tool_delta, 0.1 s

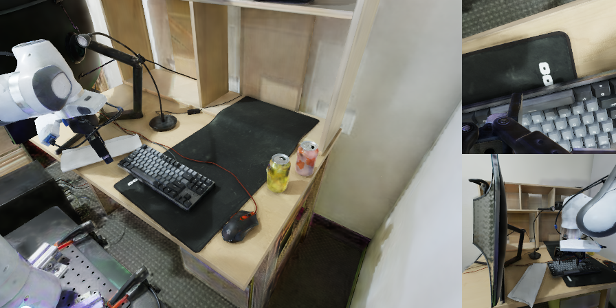R -396 503 609, 14 99 6, -57 3 82, 88. Camera 632, -1 64 77, 100 1 0

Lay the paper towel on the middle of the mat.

R525585531499499512500
